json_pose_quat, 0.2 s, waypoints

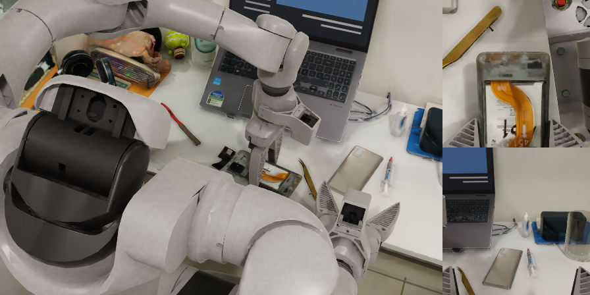R 360 -248 184, 94 3 -35, 2 -100 -1, 119. L 480 -32 43, 1 5 -100, -99 17 0, 68. Camera -361 -288 1009, 64 27 -72, 39 -92 0
{"right": {"position": [0.360, -0.248, 0.184], "rotation": [0.010, -0.823, -0.008, -0.569], "gripper": 0.119}, "left": {"position": [0.480, -0.032, 0.043], "rotation": [0.022, -0.646, 0.763, 0.015], "gripper": 0.068}}

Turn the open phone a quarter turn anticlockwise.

{"left": {"position": [0.474, -0.033, 0.033], "rotation": [0.021, -0.692, 0.721, 0.017], "gripper": 0.027}}
